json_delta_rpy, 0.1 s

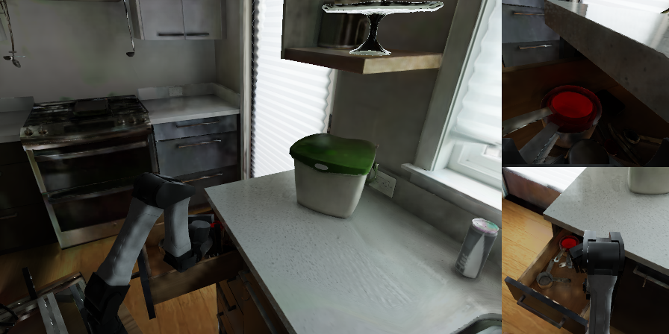R 418 138 -129, 77 57 -30, 63 -76 15, 49. Camera -56 -581 603, 61 66 -44, 74 -67 1

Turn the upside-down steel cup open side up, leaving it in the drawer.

{"arm": {"position": {"x": 0.0, "y": 0.5, "z": 0.7}, "rotation": {"roll": -0.3, "pitch": -0.2, "yaw": -2.4}, "grip": 0.59}}
